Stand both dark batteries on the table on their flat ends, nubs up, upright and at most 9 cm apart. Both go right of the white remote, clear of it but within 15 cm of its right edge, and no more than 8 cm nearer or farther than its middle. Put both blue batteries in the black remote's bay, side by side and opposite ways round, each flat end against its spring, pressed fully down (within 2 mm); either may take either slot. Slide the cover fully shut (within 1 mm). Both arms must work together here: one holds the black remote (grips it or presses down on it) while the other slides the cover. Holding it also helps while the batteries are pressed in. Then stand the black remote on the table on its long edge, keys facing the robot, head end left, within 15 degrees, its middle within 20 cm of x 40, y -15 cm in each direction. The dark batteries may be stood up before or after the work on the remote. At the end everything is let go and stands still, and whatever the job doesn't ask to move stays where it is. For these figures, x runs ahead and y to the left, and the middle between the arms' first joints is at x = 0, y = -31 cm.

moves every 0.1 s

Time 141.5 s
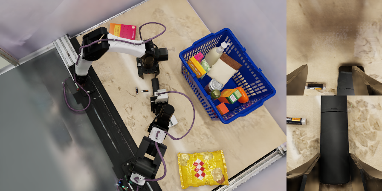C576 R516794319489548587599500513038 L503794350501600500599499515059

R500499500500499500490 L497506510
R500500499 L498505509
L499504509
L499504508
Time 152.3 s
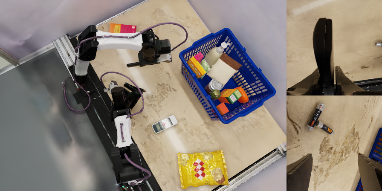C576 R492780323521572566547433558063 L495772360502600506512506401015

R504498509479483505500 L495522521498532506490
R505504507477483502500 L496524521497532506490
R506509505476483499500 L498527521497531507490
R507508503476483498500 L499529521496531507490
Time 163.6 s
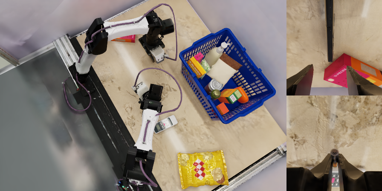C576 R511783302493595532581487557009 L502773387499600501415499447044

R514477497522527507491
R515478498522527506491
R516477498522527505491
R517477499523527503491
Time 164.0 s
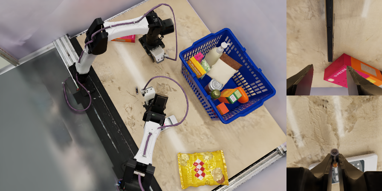C576 R514783297498590543594486533009 L502773387499600501415499447044

R518478499523527502491
R519478498523528500491
R522478498523528499491
R524478498523529497491
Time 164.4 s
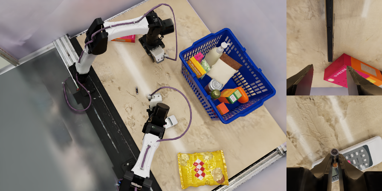C576 R517783292506585553599487511009 L502773387499600501415499447044

R526478497523529496491
R527478497522529494491
R528478496522529493491
R529478496522530491491
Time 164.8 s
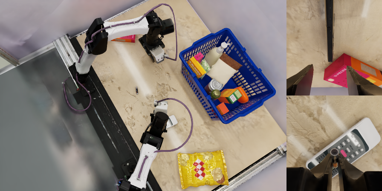C576 R521784286523577559597485482009 L502773387499600501415499447044

R529479495522530491491
R530479494522530489491
R530478493522530488491
R530477493522530487491
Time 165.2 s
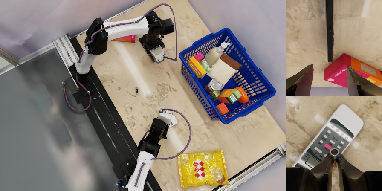C576 R527785280543569558588482456009 L502773387499600501415499447044

R530476493522530486491
R528476493522529485491
R527477493522529484491
R527477492522530484491
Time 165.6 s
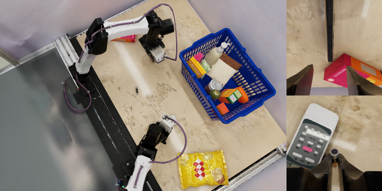C576 R532786275563558552573478435009 L502773387499600501415499447044

R527476491523530483491
R528476490522530483491
R527478488522530484491
R526477487522530484491
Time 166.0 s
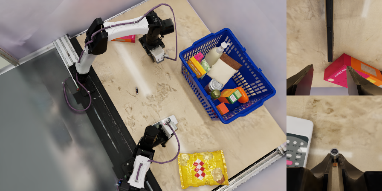C576 R537787270580545540553478418009 L502773387499600501415499447044

R525477487522530483491
R523478485522530483491
R523479484522531483491
R522481483523531483491
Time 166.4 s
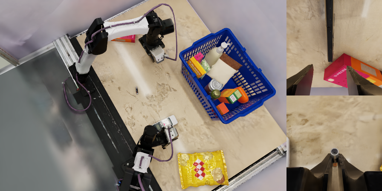C576 R542787265592532522529481406009 L502773387499600501415499447044

R521483484523530483491
R516483488520523486491
R512486492518517488491
R509487495516513490491
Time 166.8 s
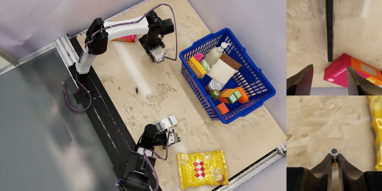C576 R545788262597522508511488401009 L502773387499600501415499447044

R508492496514511492491
R506494497511508494491
R506493498511507494491
R505493499510506495491
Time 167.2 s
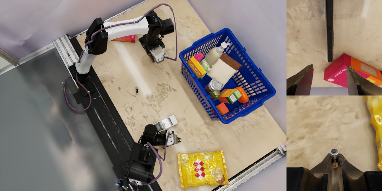C576 R546790261598518504506492400009 L502773387499600501415499447044

R504495499508505496491
R503497499506503497491
R503497499505503498491
R502497499504502498491
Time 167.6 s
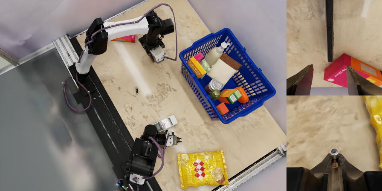C576 R547790261599516503503496400009 L502773387499600501415499447044

R502497498
R502497498
R502497498
R502497499
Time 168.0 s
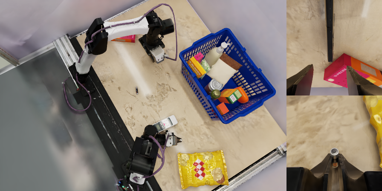C576 R547790261599515502503498400009 L502773387499600501415499447044

R501497499
R501497500
R501498500
R501498500
R501498500
R501498500
R501498500
R500498500
R500498501
R500498501
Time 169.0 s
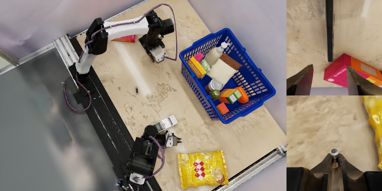C576 R547790261599515502502498400009 L502773387499600501415499447044

R500498502
hold
hold
hold
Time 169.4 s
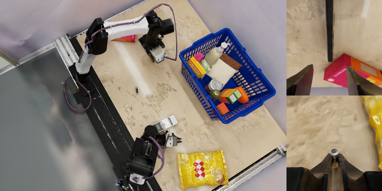C576 R547790261599515502502499400009 L502773387499600501415499447044

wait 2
R500502500
R501504500
R501504500
R500504500
R500503501
R500502501
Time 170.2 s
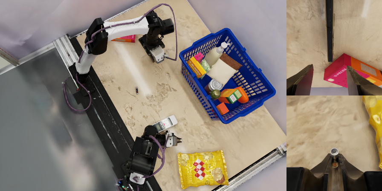C576 R547790261599515502502499400009 L502773387499600501415499447044

R500502500
R500502501
hold
hold
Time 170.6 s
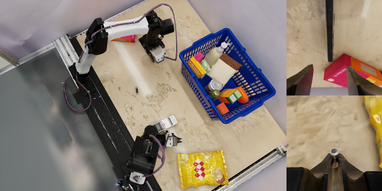C576 R547790261599515502502499400009 L502773387499600501415499447044

hold
hold
hold
R500501500499500500525 L492500488500494500500
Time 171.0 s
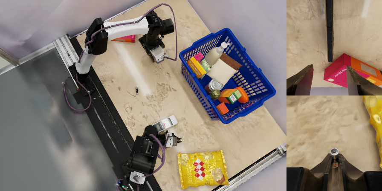C576 R547790261599514502502500400010 L502773387499600500415499447044

R500501500500500500525 L484500475500488500500
R500501500500500500522 L483499474500487500500
L484492470501484497500
R501498501 L486489470502481495500
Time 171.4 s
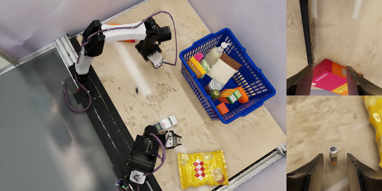C576 R547791261599515502502498400033 L496774378495600500421496439044

R501498501 L487493476501483496500
R501489501 L485494472501481497500
R500479502 L485495470501479497500
R500478502 L486497475501481498500
